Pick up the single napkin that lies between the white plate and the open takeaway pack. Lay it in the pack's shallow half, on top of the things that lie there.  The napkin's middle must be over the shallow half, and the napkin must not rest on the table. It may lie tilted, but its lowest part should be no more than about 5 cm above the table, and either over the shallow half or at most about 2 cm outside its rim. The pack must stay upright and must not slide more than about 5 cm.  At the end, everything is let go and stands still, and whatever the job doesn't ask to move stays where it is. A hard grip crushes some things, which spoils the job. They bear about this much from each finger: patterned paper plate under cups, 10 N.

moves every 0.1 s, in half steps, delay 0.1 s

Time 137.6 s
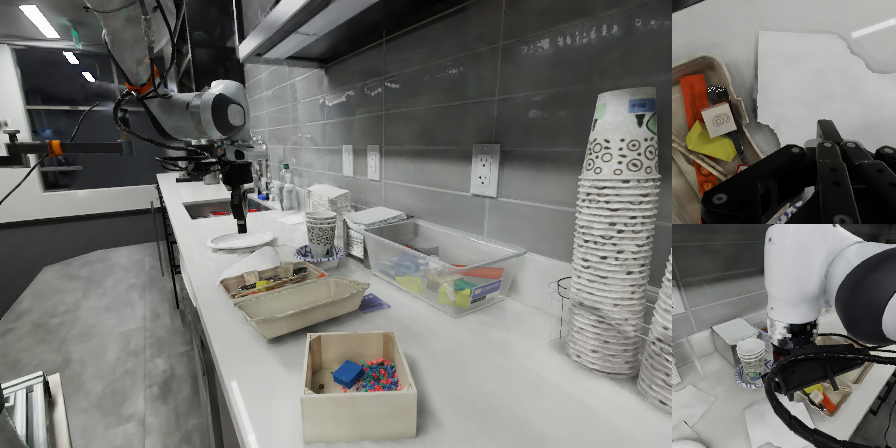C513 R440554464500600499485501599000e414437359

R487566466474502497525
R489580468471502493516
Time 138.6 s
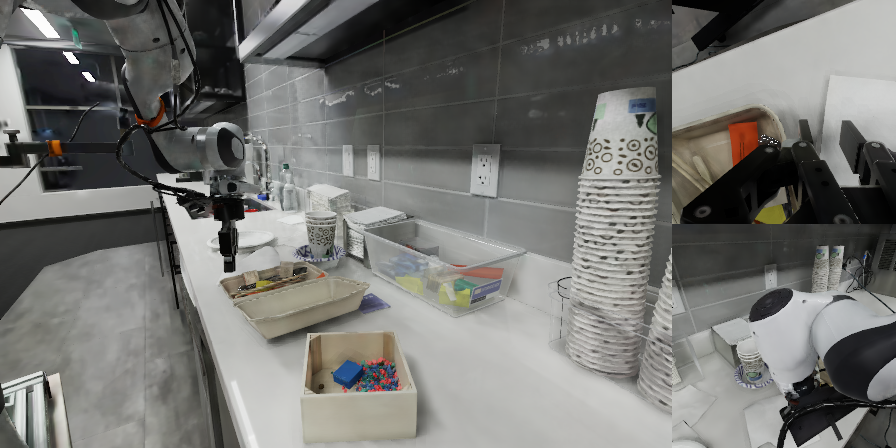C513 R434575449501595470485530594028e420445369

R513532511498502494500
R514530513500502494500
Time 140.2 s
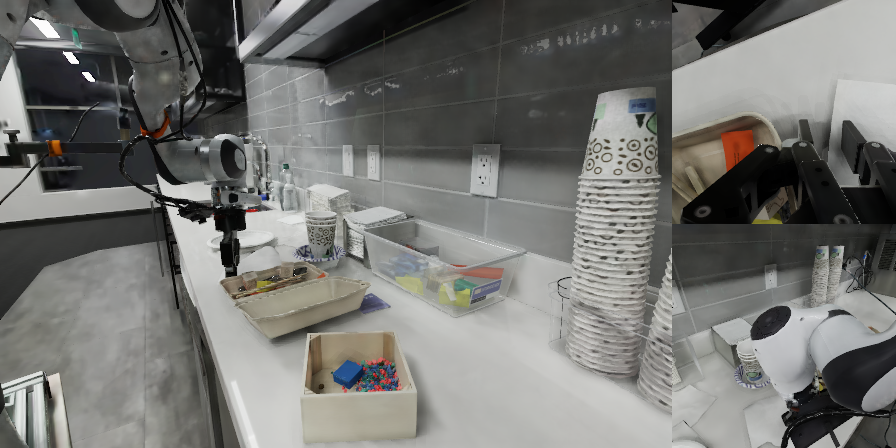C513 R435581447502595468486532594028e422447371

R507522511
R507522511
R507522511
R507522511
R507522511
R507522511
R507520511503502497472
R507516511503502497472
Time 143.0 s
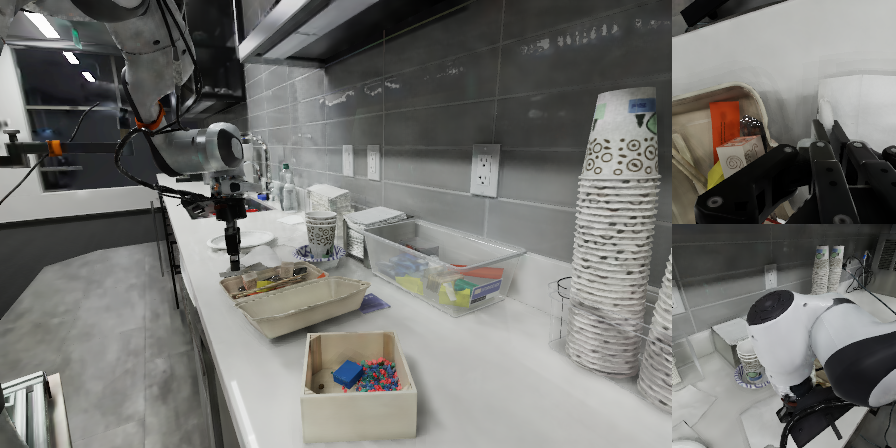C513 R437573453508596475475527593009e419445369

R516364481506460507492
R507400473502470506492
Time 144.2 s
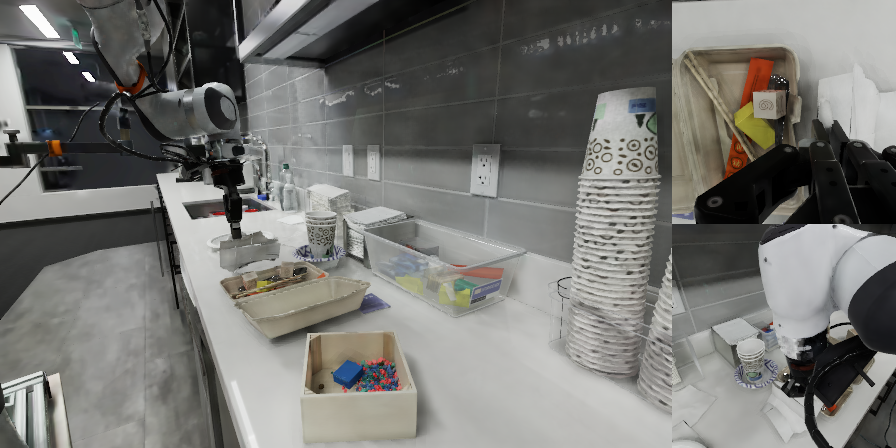C513 R440554451510597480456523587009e411436359

hold
hold
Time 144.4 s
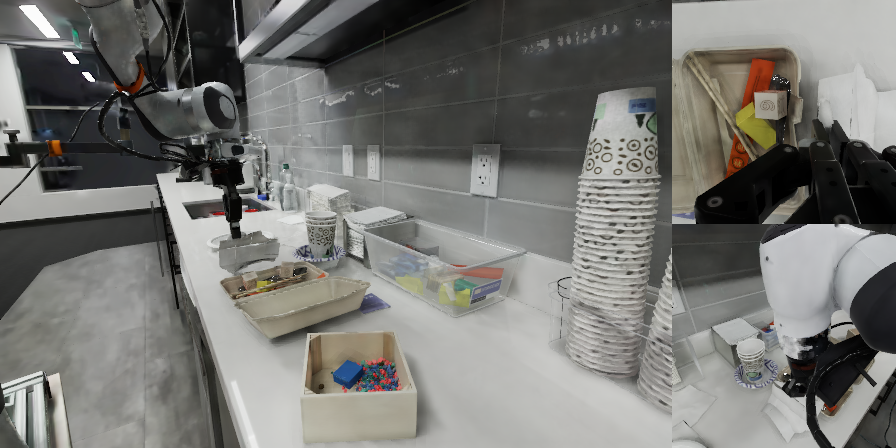C513 R439554451510597480456523587009e411436358

R501502504
R501502504
R501502504
R501502504
R501502504
R501502504
R512458491507496504492
R525416477515494509492
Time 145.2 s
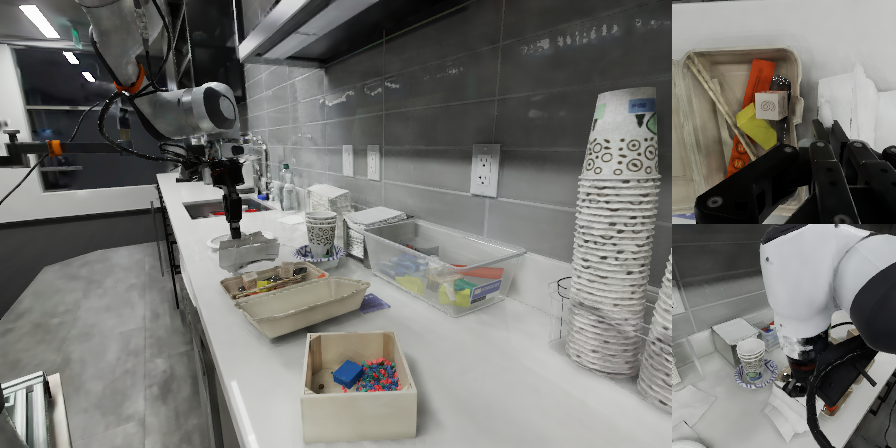C513 R439554451510597479456523587009e411436358

R541414454519494509492
R551428428518494506492
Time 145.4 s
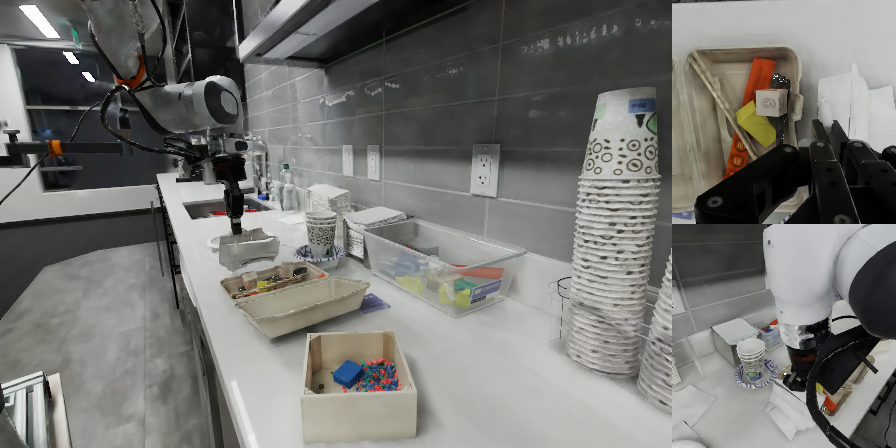C513 R441549450506598483454518587009e409435355

R551456410517496502492
R548492407515498500492
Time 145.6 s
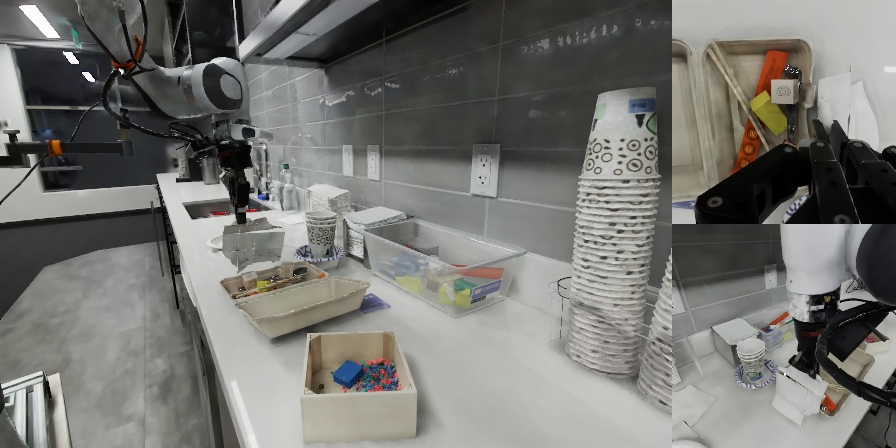C513 R445543446503599487453513587009e405432350

R545514405515498500492
R544528408513498501492
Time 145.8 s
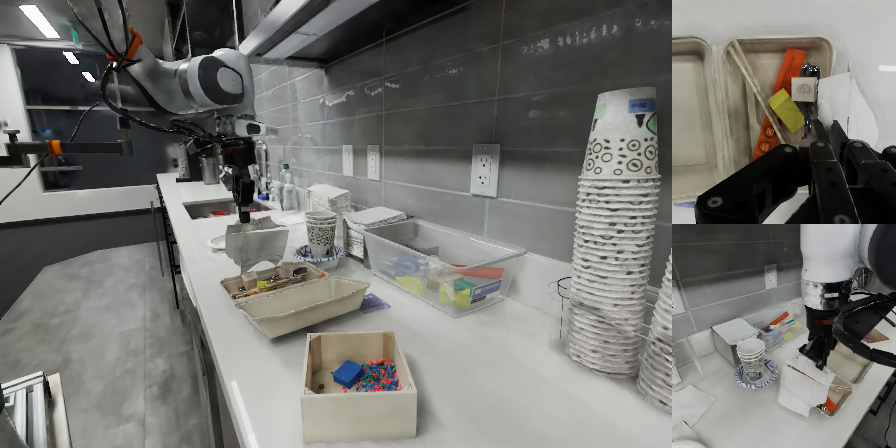C513 R448542441502599489453510588009e402431346

R541540414513498501492
R539546421513498501492
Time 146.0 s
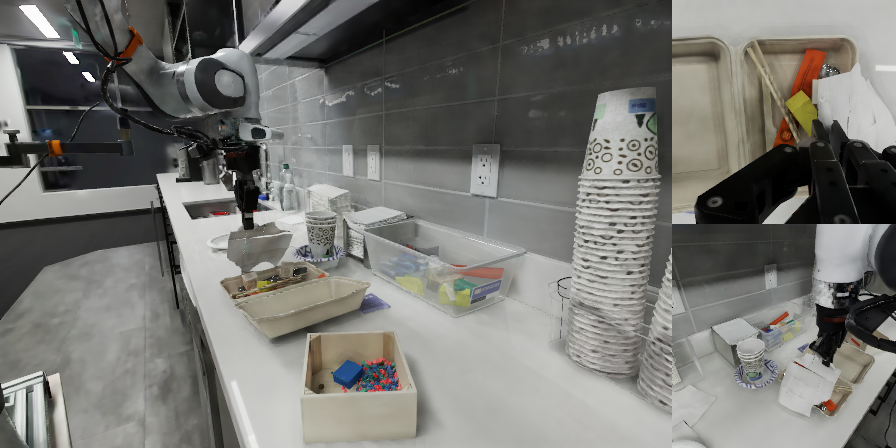C513 R453545433501600493452507588009e399429342

R533546431512500499492
R531554436510500499492
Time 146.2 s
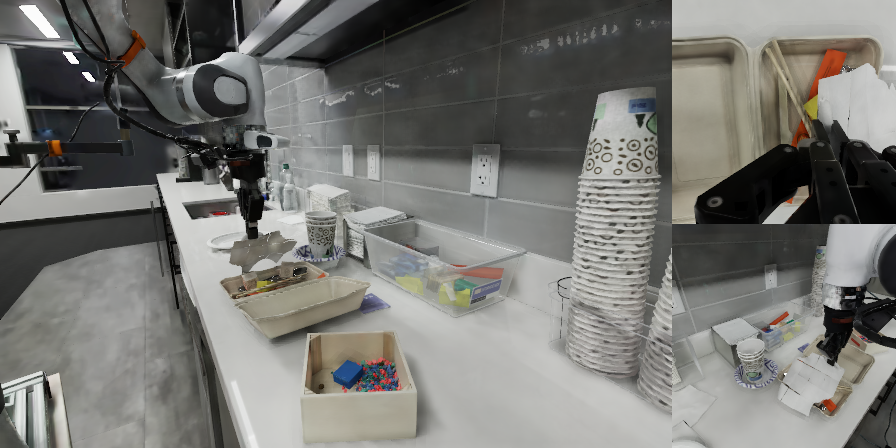C513 R456549427499600495452504588009e398429341

R530560440508498498492
R523550453506498498492
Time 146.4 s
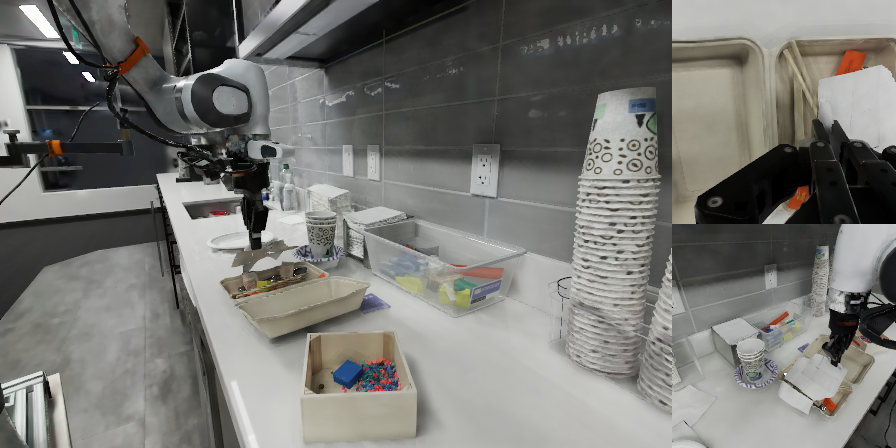C513 R458553423499600497453502588009e398429340

R521550461
R518550473
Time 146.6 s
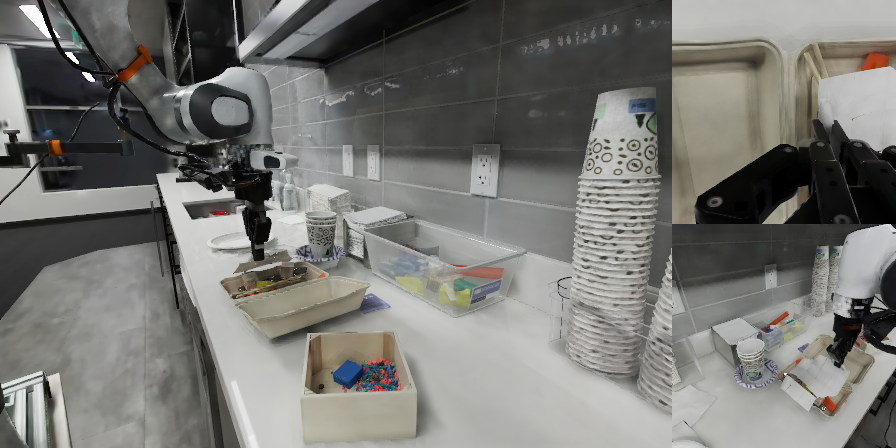C513 R460557418499600498453501588009e399429339

R517550479
R513540486
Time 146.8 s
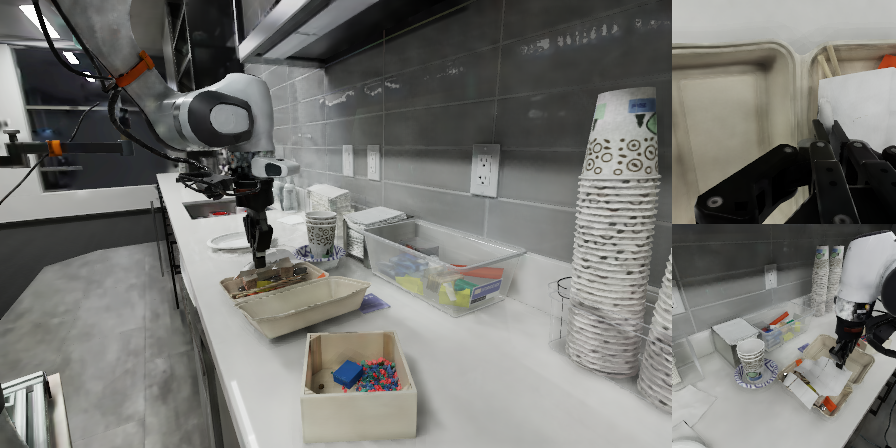C513 R461560416499600498453501588009e399429339

R514536490
R513532494
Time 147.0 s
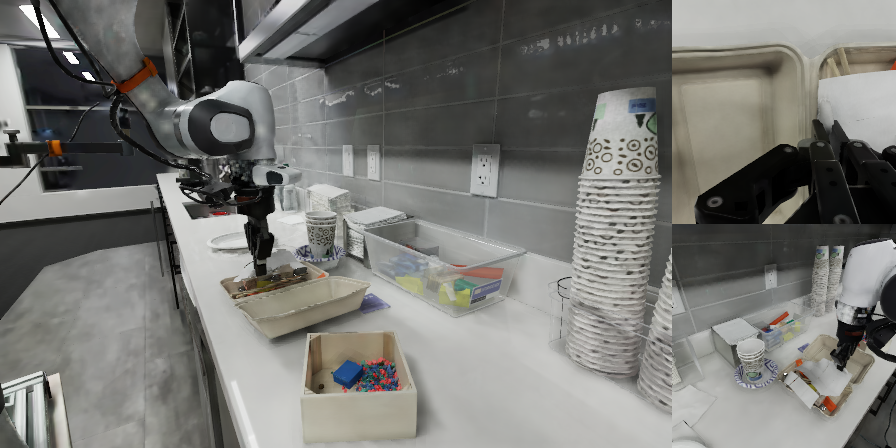C513 R461563414498600499453500588009e401429340

R513530494
R513530494
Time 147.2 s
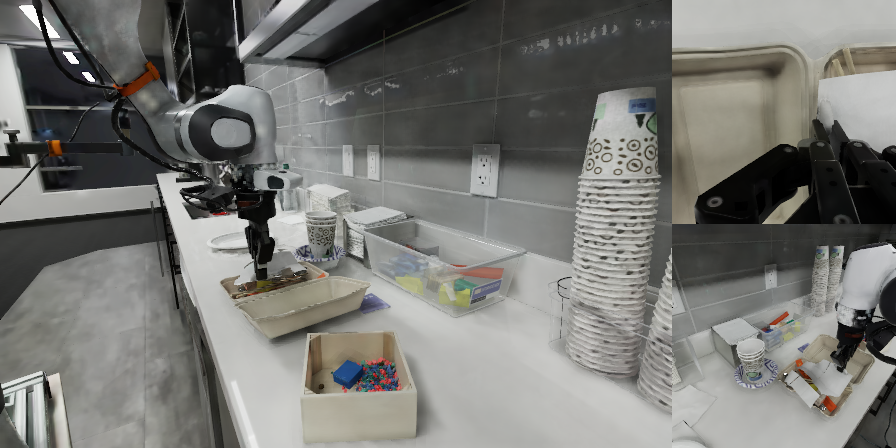C513 R462565414498600499453500588009e402429341

R513528494
R515526494
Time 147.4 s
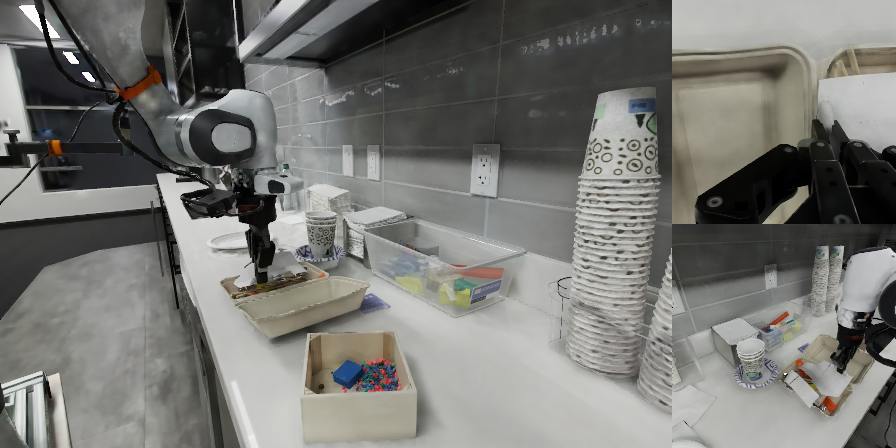C513 R462567413498600499453499588009e403430341

R515524494
R515522494
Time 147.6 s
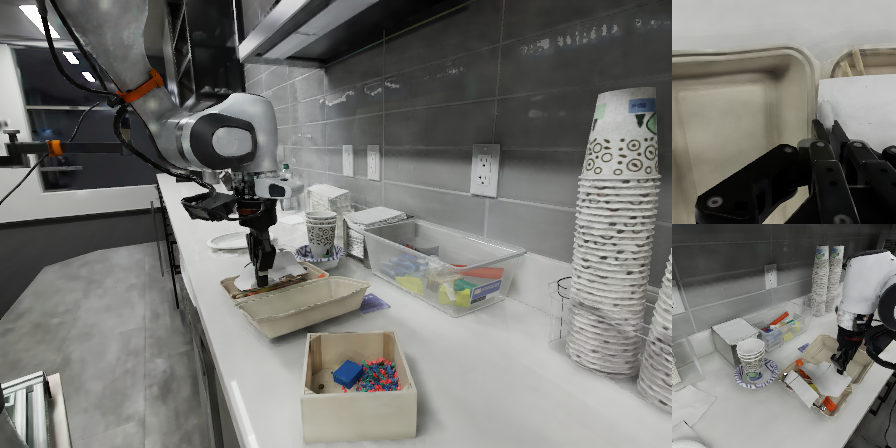C513 R462568413498600500453499589009e404430342

R513518494
R512514497
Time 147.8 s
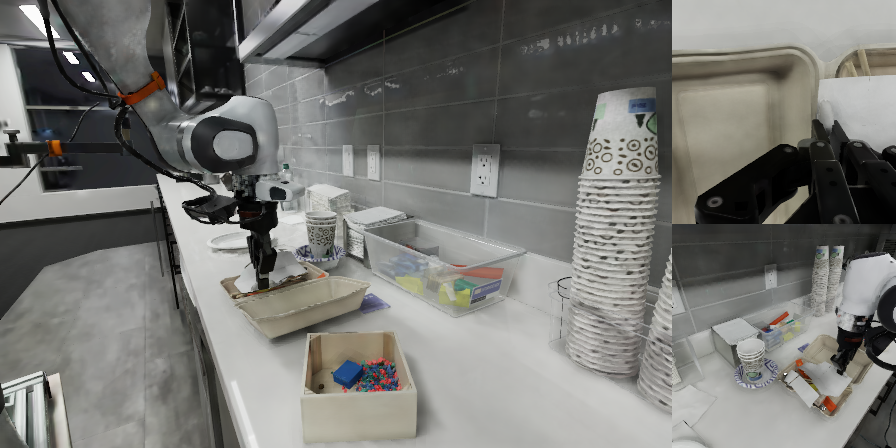C513 R463569412498600500454499589009e405430342

R510510499501496496492
R510506499501496496492
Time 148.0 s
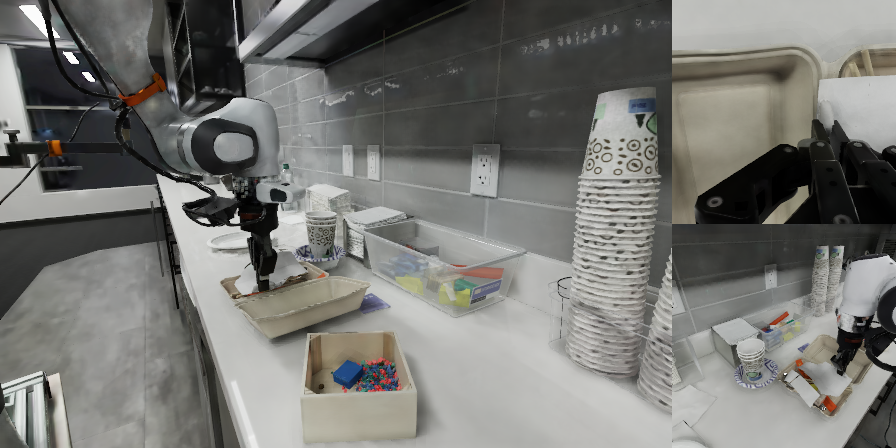C513 R463570412498600500454499589009e405430342

R510506499501496496492
R508506500
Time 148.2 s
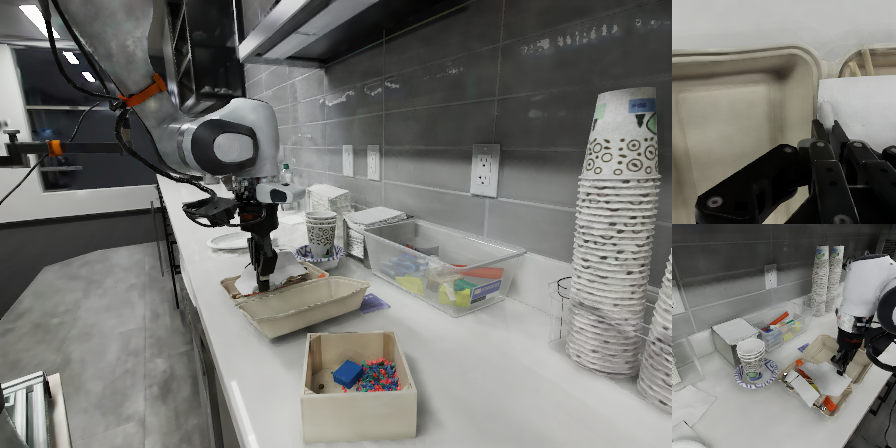C513 R463570412498600500453499588009e406430342

R506506500
R504504501
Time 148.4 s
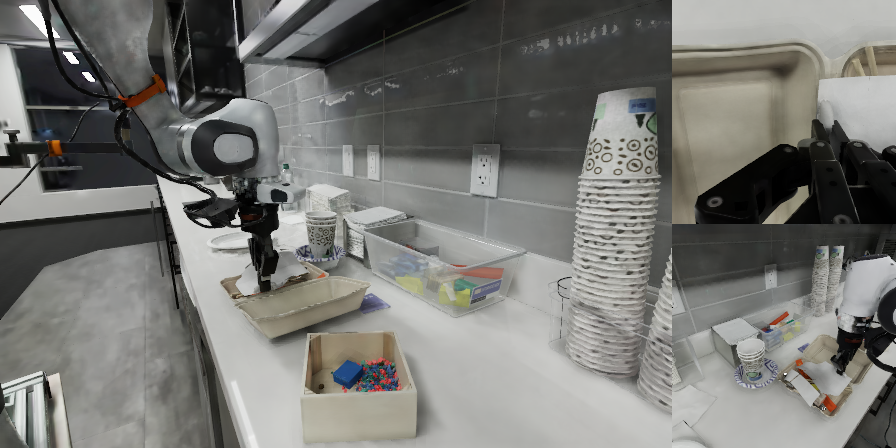C513 R464570412499600500453499588009e406430342

hold
hold
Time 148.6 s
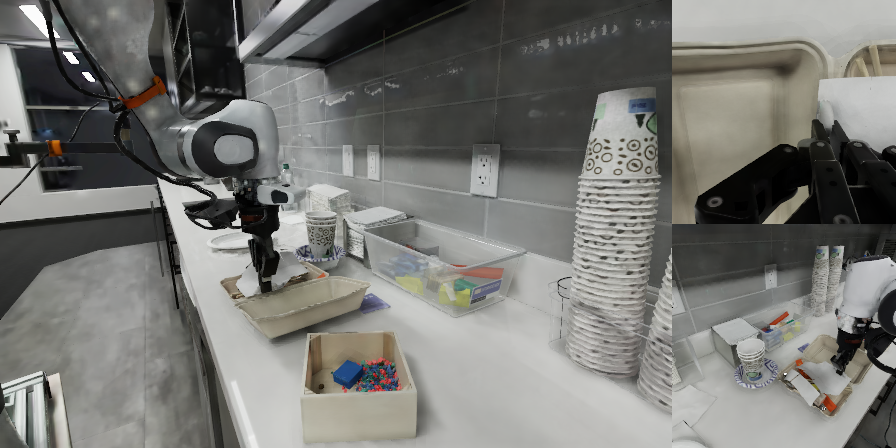C513 R464571412499600500452500588009e406430342

hold
hold
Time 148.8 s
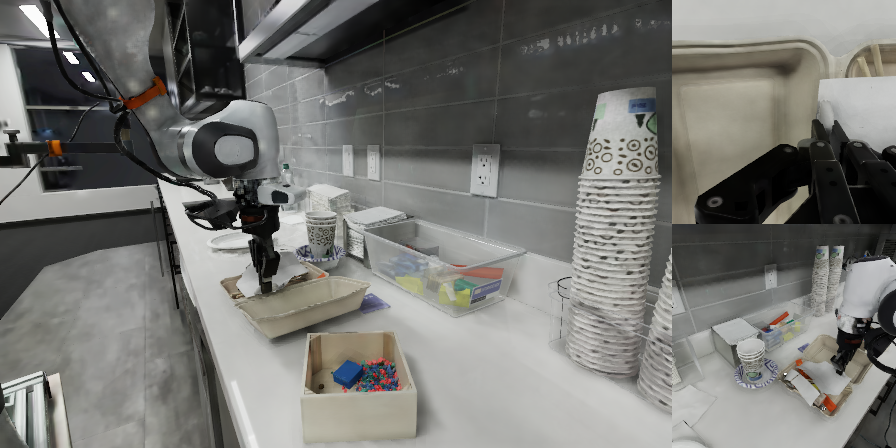C513 R464571412500600500452500588009e406430342

hold
R499500502500500500528
R499500502500500500528
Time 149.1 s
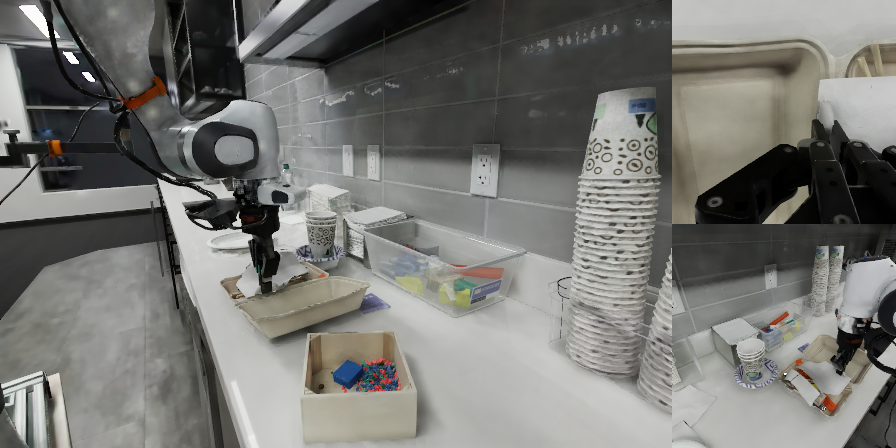C513 R464571412500600500452500588009e406430342

R499500502500500500527
R500500500500500500517
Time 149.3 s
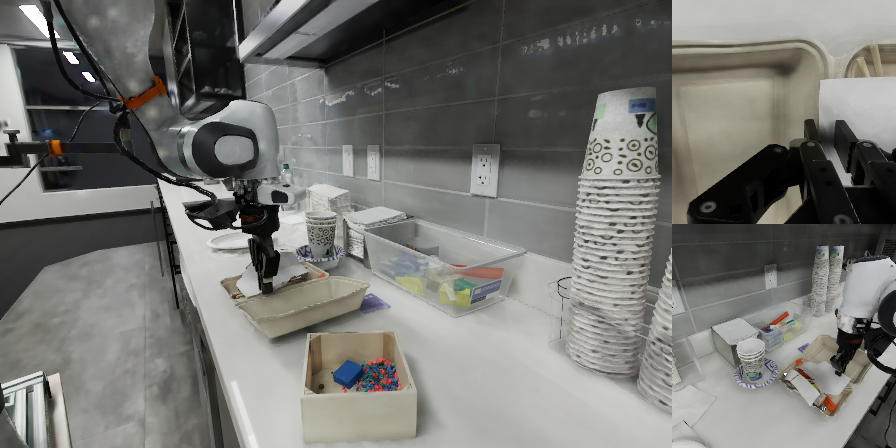C513 R464571412500600500452500588024e406430342

R500500500500502500508
hold
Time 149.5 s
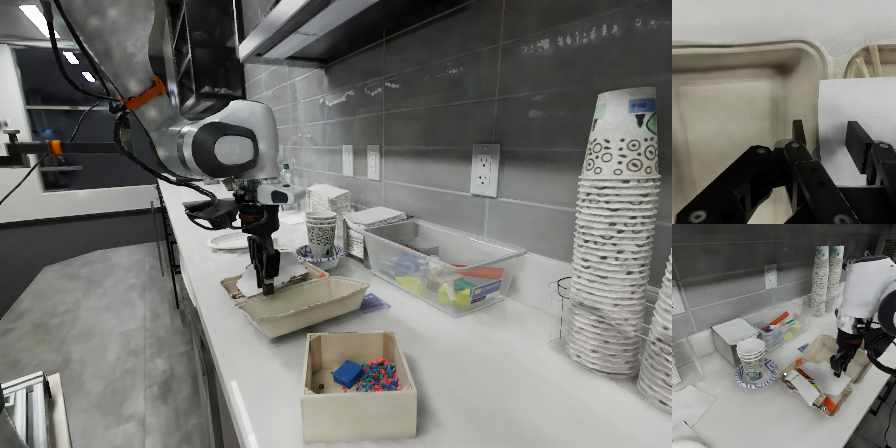C513 R464571412500600500452500587037e406430342

hold
hold
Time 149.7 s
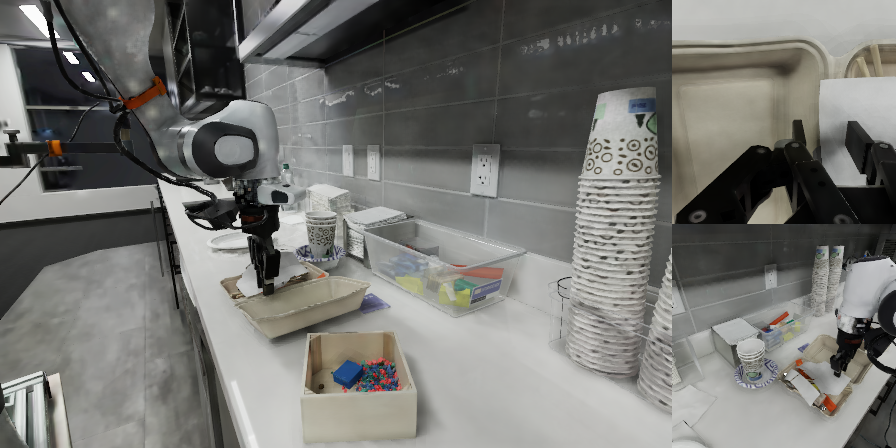C513 R464571412500600500452500588037e406430342

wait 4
R500454500
R500410500
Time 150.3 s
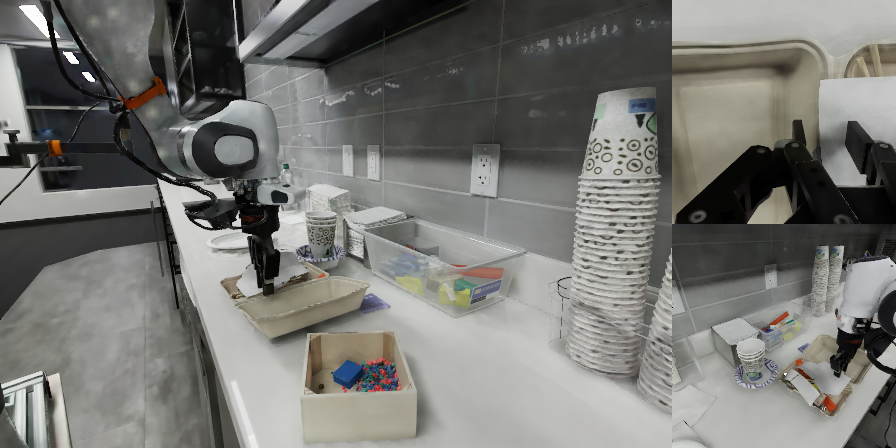C513 R464571412500600500452500588037e406430342

R498366501
R493336498
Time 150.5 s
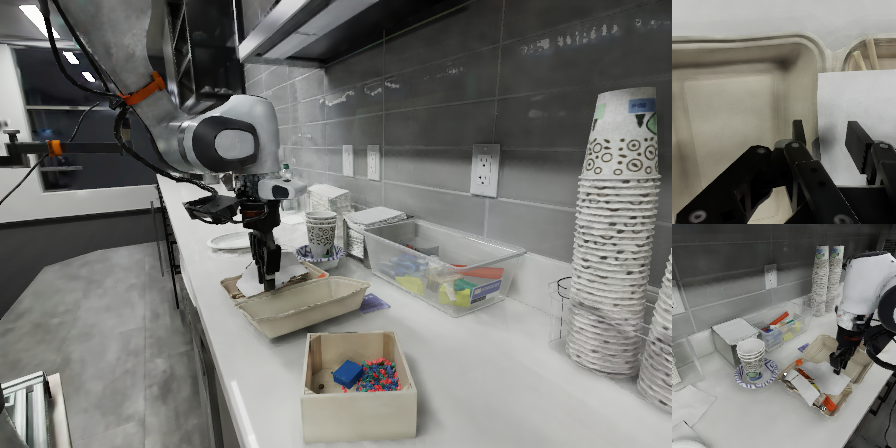C513 R465567413500600500453500588037e404430341

R489326497
R486328493
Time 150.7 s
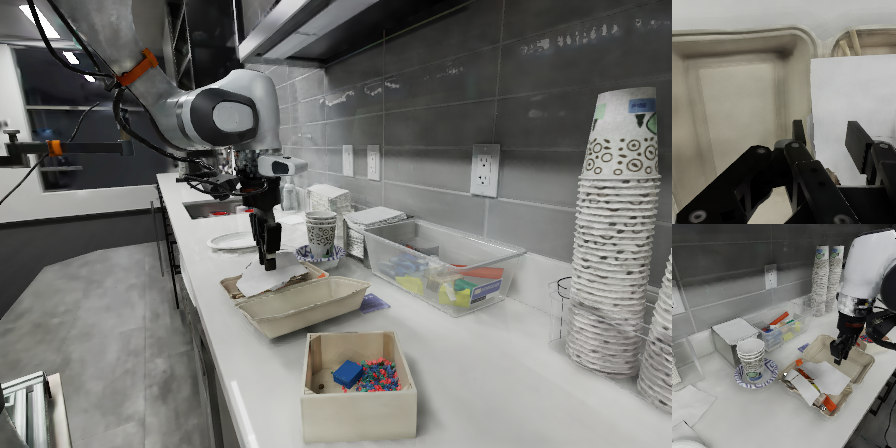C513 R466559413501600499454501589037e399429338

R485378491501494504500
R483428492502494506500
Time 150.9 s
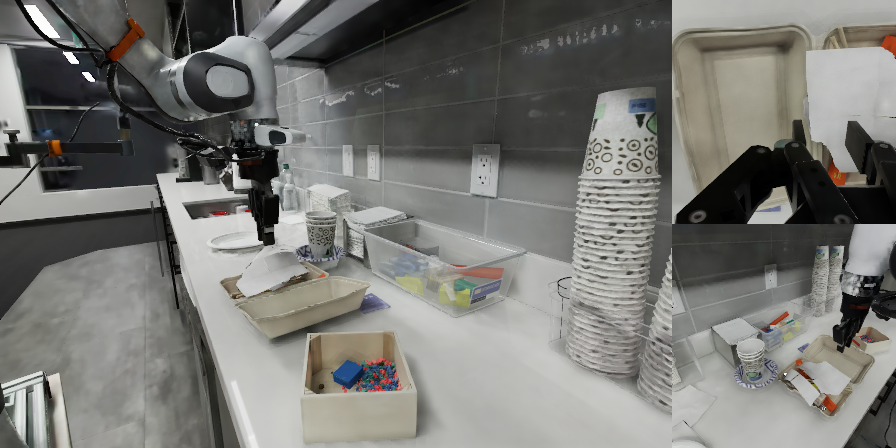C513 R466546413502600499454502589037e392428334

R484472494500494506500
R484492496500494508500
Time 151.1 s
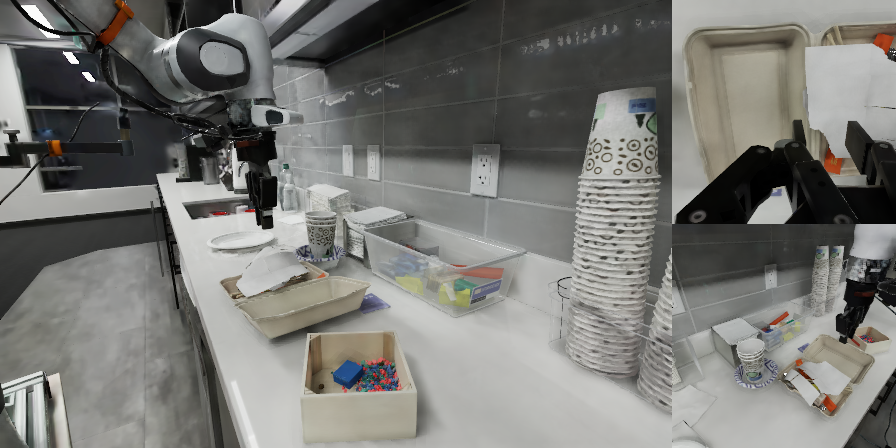C513 R466538413503600500454502589037e388428331

R485496498500496508500
R487496497500496508500
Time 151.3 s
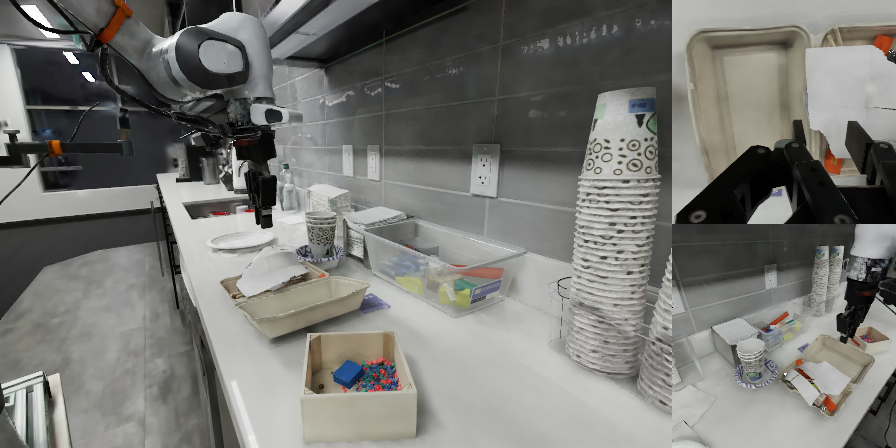C513 R466538412503600499454502589037e387428331

R489496499502496506500
R496494501
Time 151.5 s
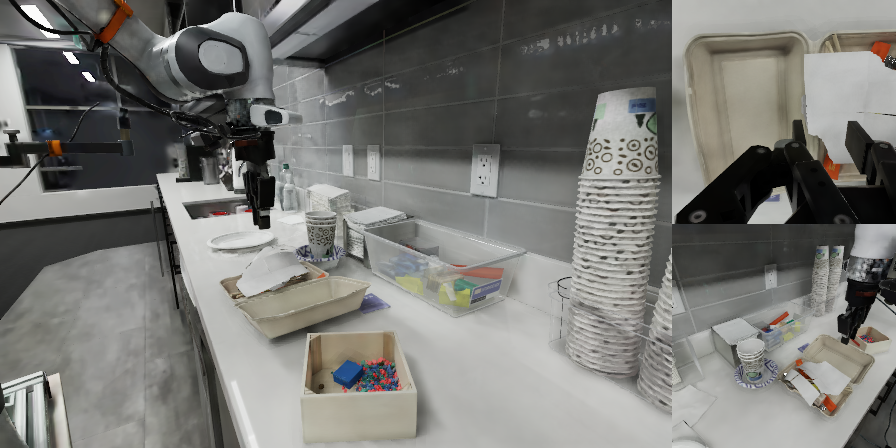C513 R464538412501600499453501588037e387428331

R498494501
R500494500
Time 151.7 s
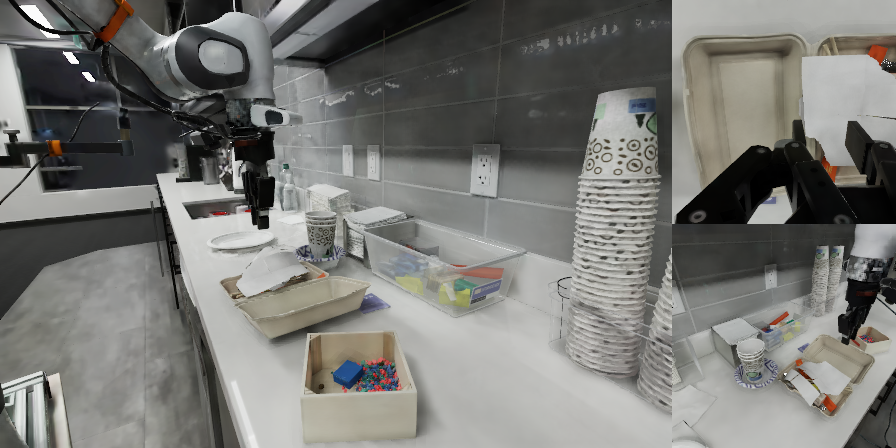C513 R464538412500600500452500588037e387428331

R501496498
hold
